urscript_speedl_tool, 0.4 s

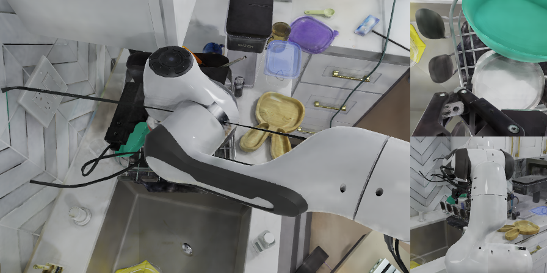R -107 676 312, -17 99 3, 19 0 98, 82. Camera 814, 0 89 45, 100 -1 0

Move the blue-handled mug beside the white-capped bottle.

speedl(in_tool([0.009, -0.001, -0.113, 0.00, 0.00, 0.00]), a=5)
rq_move(135)
